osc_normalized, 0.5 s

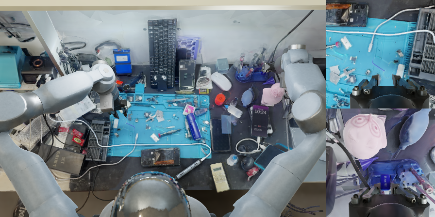R 682 -493 91, 41 3 -91, 3 100 4, 22. L 467 146 70, -11 -14 -98, -12 98 -13, 31. Camera 14 -15 1269, 38 -1 -93, -1 -100 1

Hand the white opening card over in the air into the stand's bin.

[0.095, -0.019, -0.072, -0.031, -0.037, 0.032, 0.80, 0.007, 0.123, -0.079, 0.126, -0.027, -0.224, 0.41]
